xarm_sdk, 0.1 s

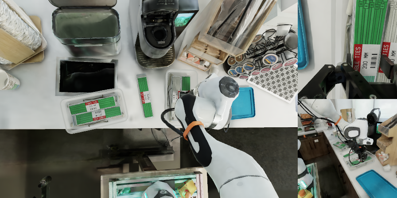R 508 -125 52, -1 0 -100, 3 100 0, 52. Camera 447 205 891, 6 -16 -98, -2 -99 16
arm.set_servo_cartesian([507.9, -124.5, 51.9, 179.8, -0.5, 178.5])
arm.set_gripper_position(506)

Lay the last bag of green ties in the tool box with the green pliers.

arm.set_servo_cartesian([508.0, -123.8, 56.3, 179.8, -0.4, 178.5])
arm.set_gripper_position(507)
